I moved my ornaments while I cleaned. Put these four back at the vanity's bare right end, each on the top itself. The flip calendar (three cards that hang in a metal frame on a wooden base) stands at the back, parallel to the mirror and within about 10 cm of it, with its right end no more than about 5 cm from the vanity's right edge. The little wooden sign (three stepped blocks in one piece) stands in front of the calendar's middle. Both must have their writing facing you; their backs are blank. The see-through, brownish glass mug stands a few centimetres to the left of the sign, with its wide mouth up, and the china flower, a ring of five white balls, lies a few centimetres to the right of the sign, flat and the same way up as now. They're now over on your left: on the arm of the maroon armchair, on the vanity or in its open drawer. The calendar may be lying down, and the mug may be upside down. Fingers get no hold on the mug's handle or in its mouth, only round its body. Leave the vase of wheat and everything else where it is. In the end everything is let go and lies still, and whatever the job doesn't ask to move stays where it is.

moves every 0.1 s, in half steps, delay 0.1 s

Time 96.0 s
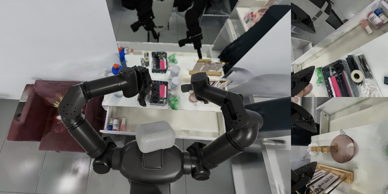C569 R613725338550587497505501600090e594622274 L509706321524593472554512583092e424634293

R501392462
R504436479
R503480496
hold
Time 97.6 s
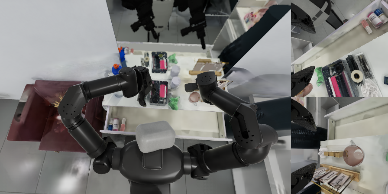C569 R613711333550587498504500600091e595615262 L509706321524593472554512583092e424634293

done
